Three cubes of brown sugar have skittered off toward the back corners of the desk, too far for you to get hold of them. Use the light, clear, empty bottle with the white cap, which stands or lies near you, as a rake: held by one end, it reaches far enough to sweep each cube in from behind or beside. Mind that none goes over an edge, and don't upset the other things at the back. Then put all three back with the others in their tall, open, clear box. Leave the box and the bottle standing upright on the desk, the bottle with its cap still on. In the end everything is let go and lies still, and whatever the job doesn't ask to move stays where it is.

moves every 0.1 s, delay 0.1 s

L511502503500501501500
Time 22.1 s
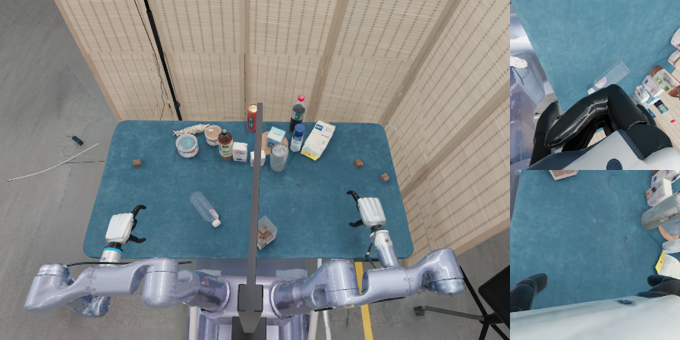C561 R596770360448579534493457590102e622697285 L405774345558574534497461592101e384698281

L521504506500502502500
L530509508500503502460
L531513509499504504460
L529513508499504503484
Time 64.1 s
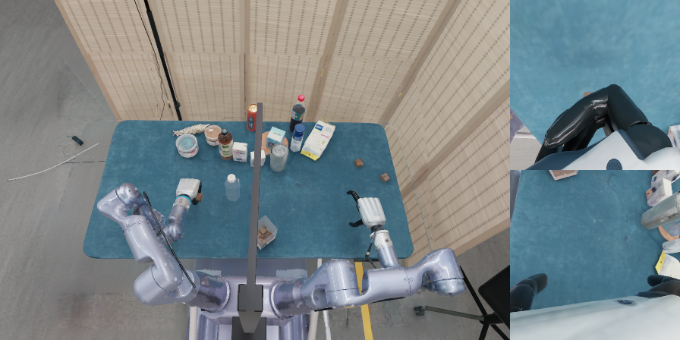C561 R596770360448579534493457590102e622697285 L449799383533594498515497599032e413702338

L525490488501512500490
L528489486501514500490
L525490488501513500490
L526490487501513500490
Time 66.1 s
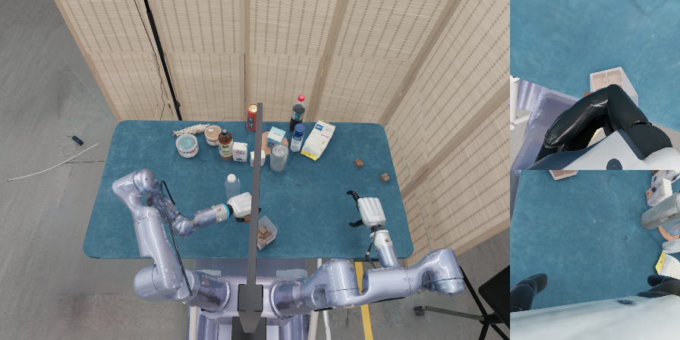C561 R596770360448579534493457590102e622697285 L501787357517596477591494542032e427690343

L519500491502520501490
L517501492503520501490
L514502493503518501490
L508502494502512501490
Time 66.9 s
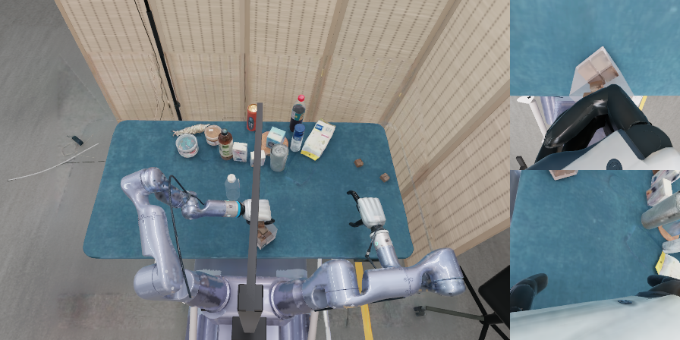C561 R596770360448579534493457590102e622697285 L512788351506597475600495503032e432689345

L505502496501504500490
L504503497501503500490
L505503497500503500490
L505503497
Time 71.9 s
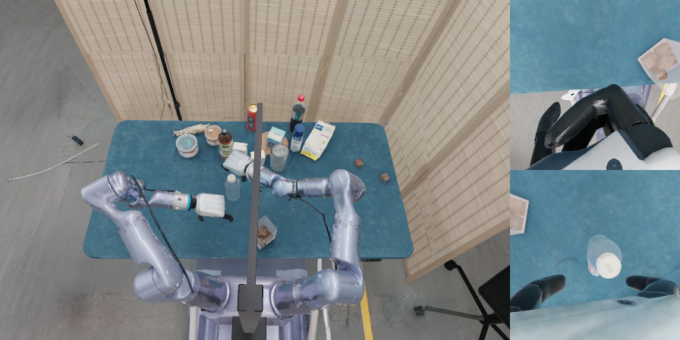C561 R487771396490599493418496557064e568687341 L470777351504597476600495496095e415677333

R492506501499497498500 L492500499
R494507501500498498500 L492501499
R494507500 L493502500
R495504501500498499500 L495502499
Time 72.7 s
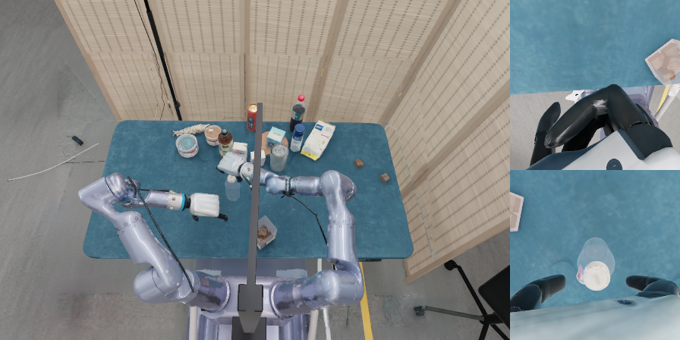C561 R483775397494599491415499553064e563691342 L465777352504597476600495496095e414678333

R499503500
hold
hold
hold
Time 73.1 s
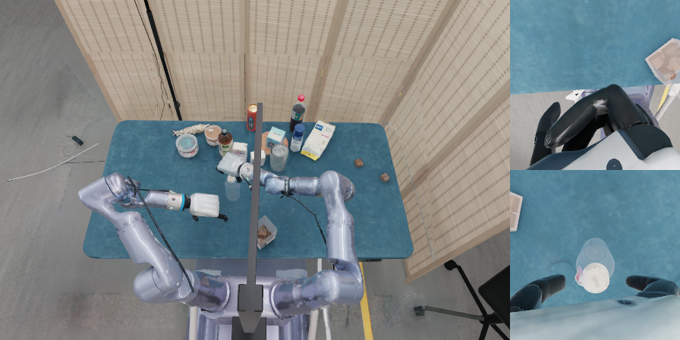C561 R482776397494599491415500552064e563692342 L465777351504597476600495496095e414678333

R500508501
R501516502
R501516501
R501512501
R500505501500500501460
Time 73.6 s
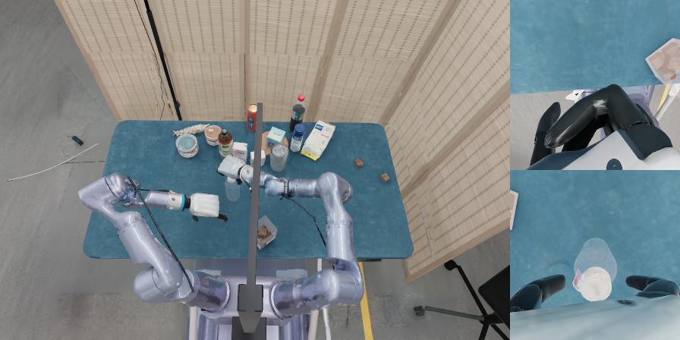C561 R483782397495599491414500552064e563696343 L465777351504597476600495495095e414678333

R501502501500500500460
R500499501500500500464
R500500500500500500475
R500500500500500500475
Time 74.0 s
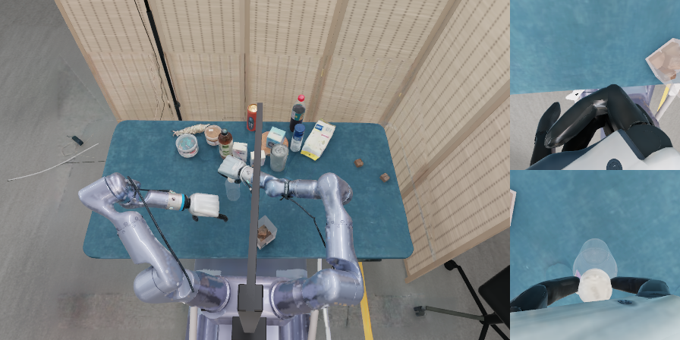C561 R483783398495599491414500551032e563698343 L465777351504597476600495495095e414678333

R500499500500501500475
R506492500
R513484500500501501490
R519487501500502502490
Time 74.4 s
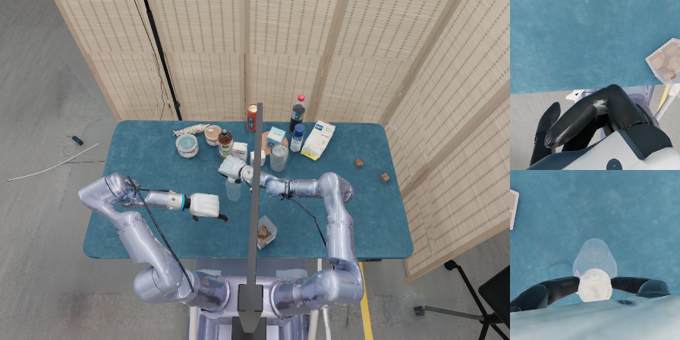C561 R484780397495599491414500552032e564696343 L465777351504597476600495495095e414678333

R518495500500502502490
R515499499
R512498500500502501490
R510498500
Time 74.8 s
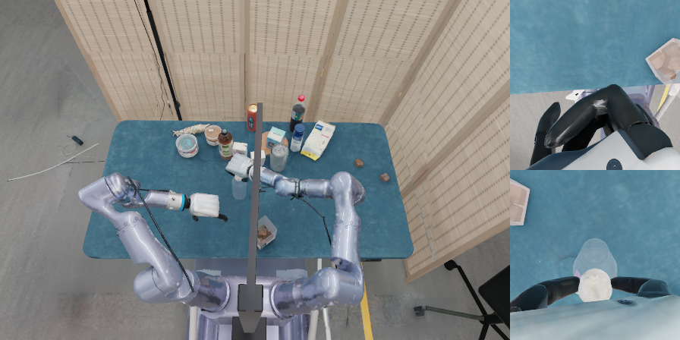C561 R490778397493599491415498553032e571695342 L465777351504597476600495495095e414678333

R508498500500502501490
R507498500
R507499500
R507499500500501501490
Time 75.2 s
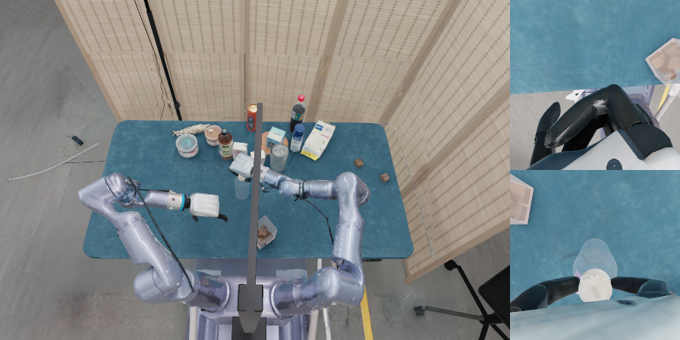C561 R494777397491599492417498555032e574694341 L465777351504597476600495495095e414678333

R506499500
R504499500
hold
hold
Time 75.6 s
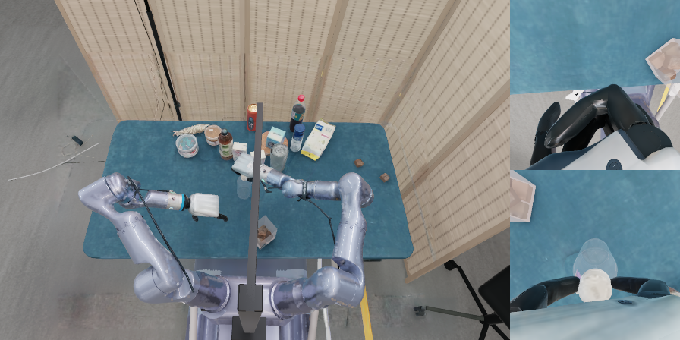C561 R496777397491599492417497556032e577695340 L465777351504597476600495495095e414678333

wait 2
R515499499500503503490
R530498498500506506490
R538498500501508506490
R523497501501505503490
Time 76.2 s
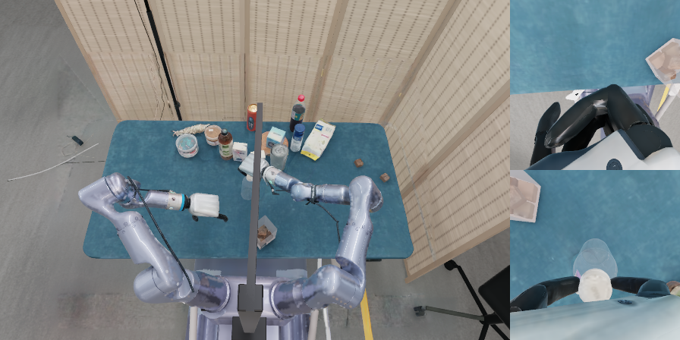C561 R504777396485599492420493560032e585697337 L465777351504597476600495495095e414678333

R523498500501506504490
R530498499501509508490
R534500500501510507490
R533498500501511508490
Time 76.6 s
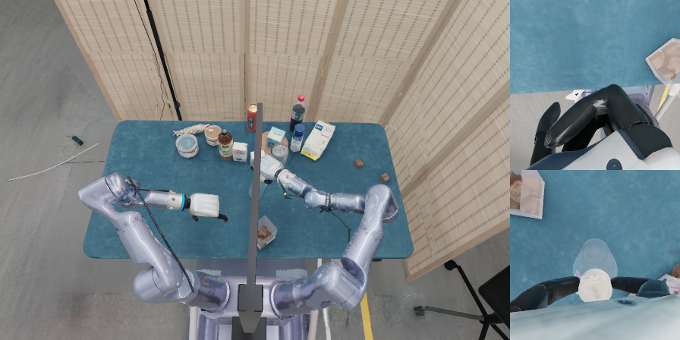C561 R515776396476597495428486568032e596701331 L465777351504597476600495495095e414678333

R534498499501512510490
R527500500501509507490
R526501499501509507490
R530500498501512510490
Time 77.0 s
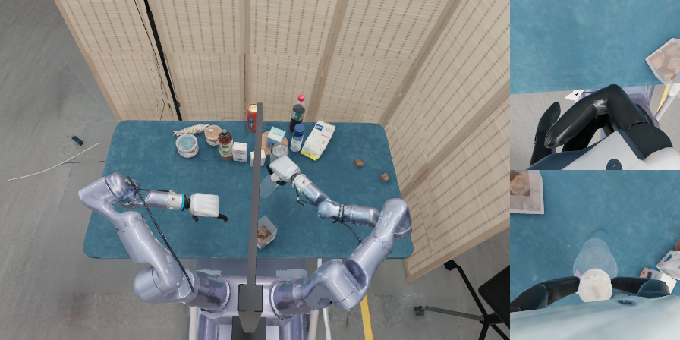C561 R528776396464593500441477578032e606707322 L465777351504597476600495495095e414678333

R526501499501510507490
R524500499501509507490
R529500498501512510490
R526502499501510507490
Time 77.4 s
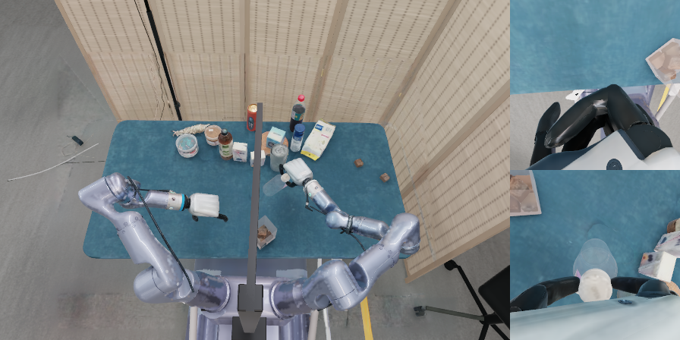C561 R537776395455589506454471584032e611712314 L465777351504597476600495495095e414678333

R524501499501509507490
R530500499502511509490
R526502500501510506490
R525502499501510507490
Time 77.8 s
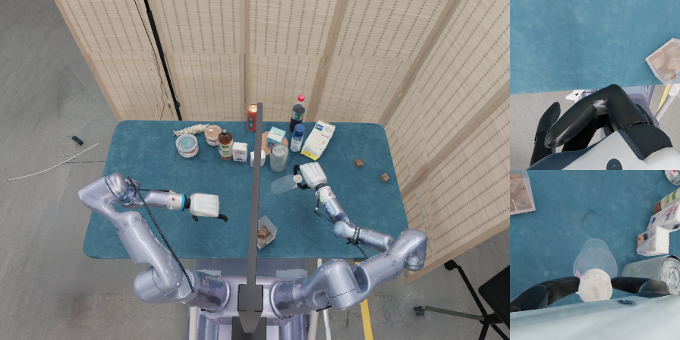C561 R550777395445582516474465590032e616718304 L465777351504597476600495495095e414678333

R530501499501512510490
R527504499501509506490
R525502499501509507490
R530502499501512510490
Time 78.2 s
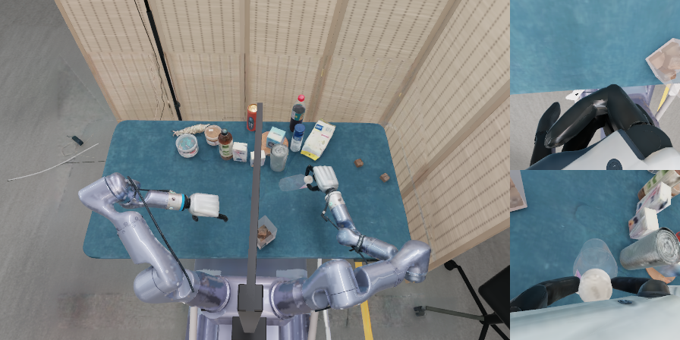C561 R561777394439575525491463592032e617722297 L465777351504597476600495495095e414678333

R527503500501510506490
R525503499501509506490
R530502499501512510490
R527503499501510507490
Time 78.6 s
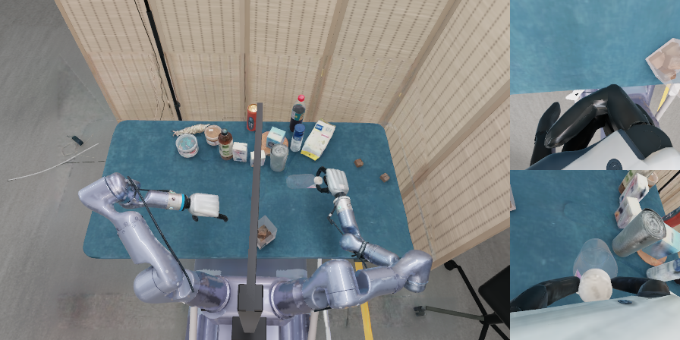C561 R572778394435567535510462592032e617725291 L465777351504597476600495495095e414678333

R525503499501509507490
R530504499501512509490
R526504499500510506490
R525504498500509507490
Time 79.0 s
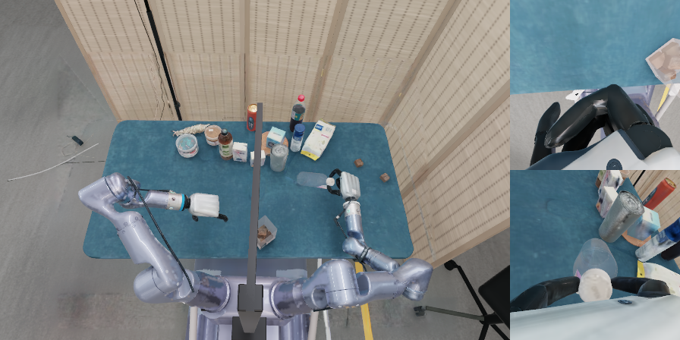C561 R584780393434559546528463589032e617728286 L465777351504597476600495495095e414678333

R531504499501512510490
R527505499501510507490
R525504499501510507490
R531504498501512509490
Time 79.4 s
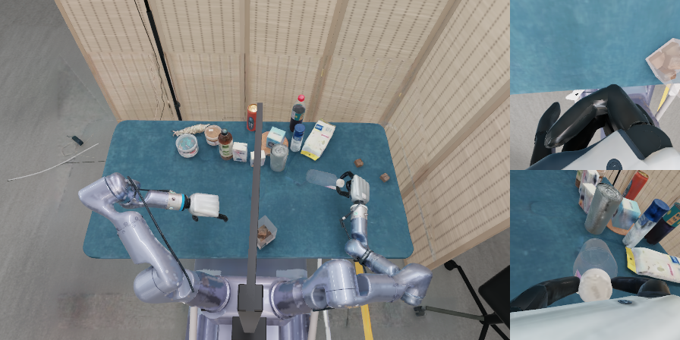C561 R594781393434551555544466583032e616730283 L465777351504597476600495495095e414678333

R526504498500510507490
R525505499500510507490
R530506499501512510490
R526505498501510508490
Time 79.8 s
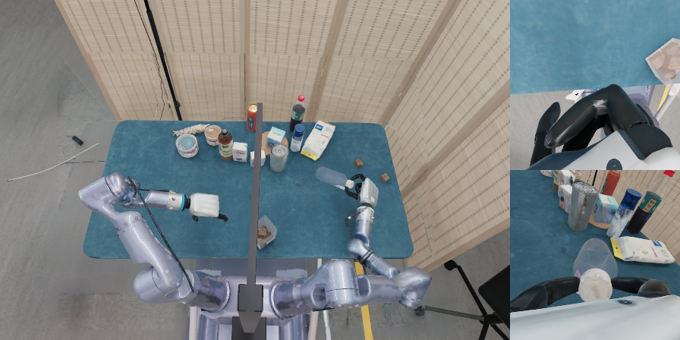C561 R605783392438543566560472575032e615732282 L465777351504597476600495495096e414678333

R525505498501510507490
R531506499501512510490
R526505498500510507490
R524506498500509507490
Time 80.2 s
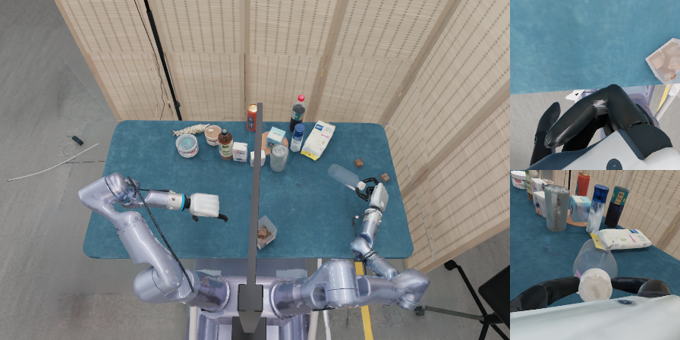C561 R615785392443535574572479565032e614734281 L465777351504597476600495495096e414678333

R529507499501512510490
R525506499500509507490
R522505500501509508490
R529507499501512510490
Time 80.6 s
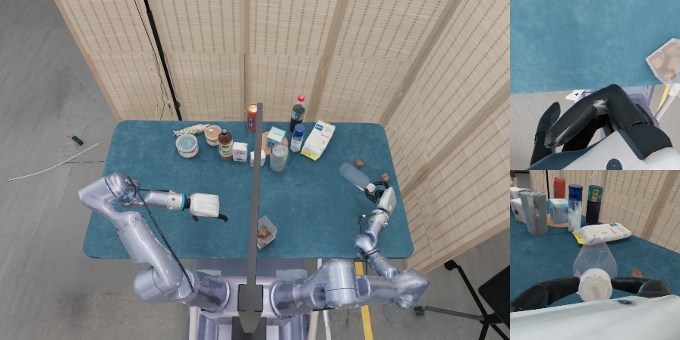C561 R627787391451528583584488553032e614735281 L465777351504597476600495495096e414678333

R524506499500509508490
R522506500501509508490
R529507500501513511490
R521506499500509508490
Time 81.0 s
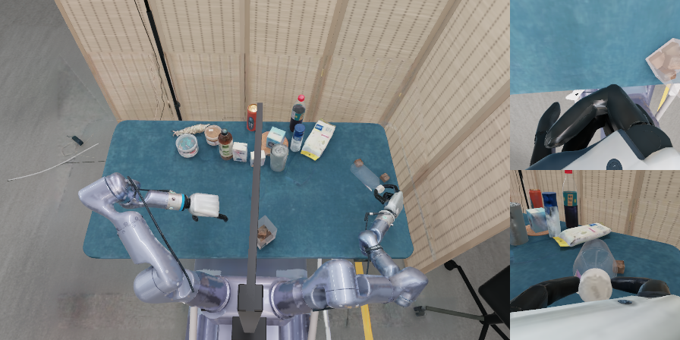C561 R639790391462522590592499539032e613736283 L465777351504597476600495495096e414678333

R518505500501509508490
R524507501501513510490
R527508500501515512490
R525507500501515513490
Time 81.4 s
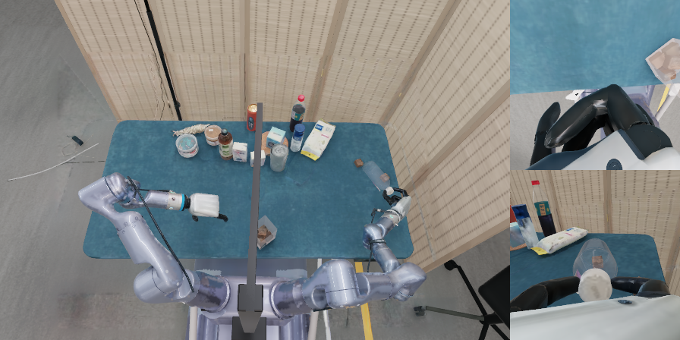C561 R649793390475517595597511523032e613736287 L465777351504597476600495495096e414678333

R522507499501515513490
R521506500502515512490
R519507500501515512490
R518507500501515512490
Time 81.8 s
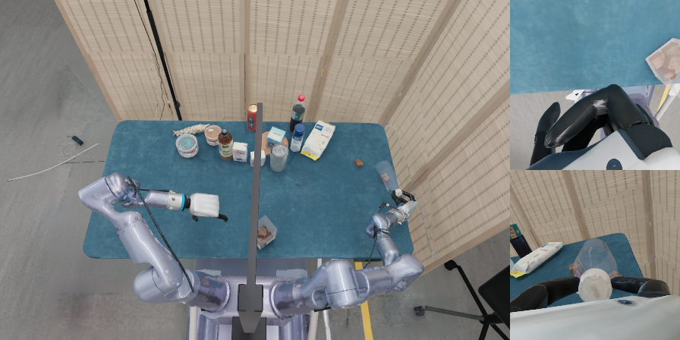C561 R658796390494512599596528503032e612735294 L465777351504597476600495495096e414678333

R517506501502514512490
R515506500501512510490
R508503501501507506490
R506503502501505505490
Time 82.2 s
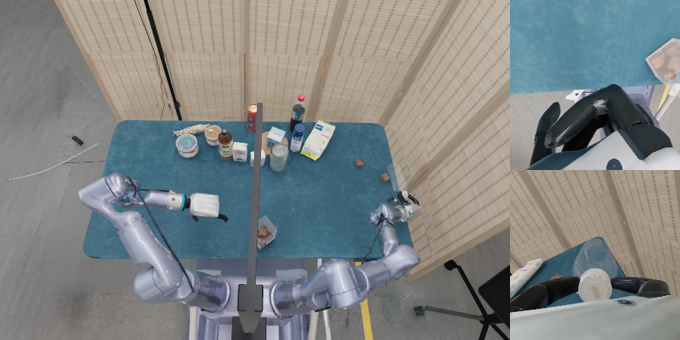C561 R665798389510511599590542486032e610734301 L465777351504597476600495495096e414678333

R508504501500505504490
R507503501500505504490
R503503501500503503490
R503503501501502502490
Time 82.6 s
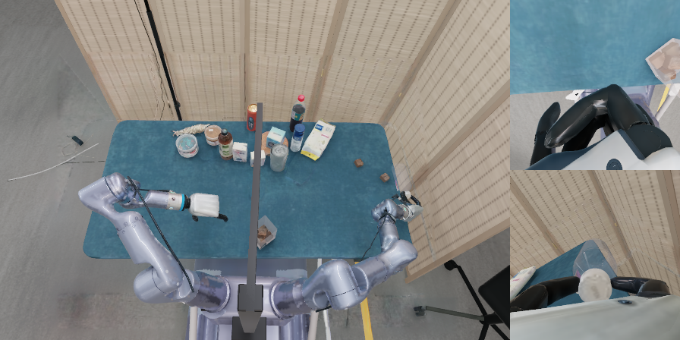C561 R669799389516512598586546480032e609734304 L465777351504597476600495495096e414678333

R503504501501501502490
R503505501500501502490
R503504502
R500502502
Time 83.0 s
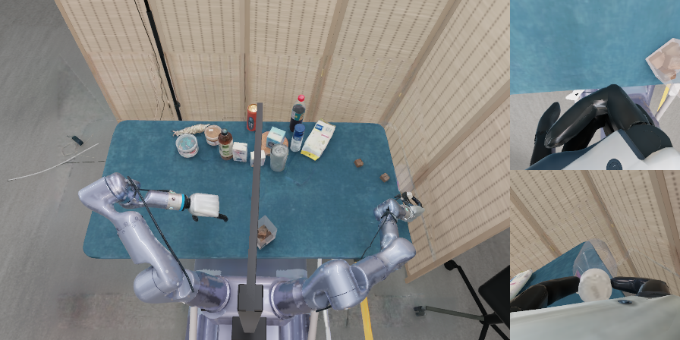C561 R671801389518512598585548478032e608734305 L465777351504597476600495495096e414678333

R498501502
R498501501
R498501501
R498501501
R498501501
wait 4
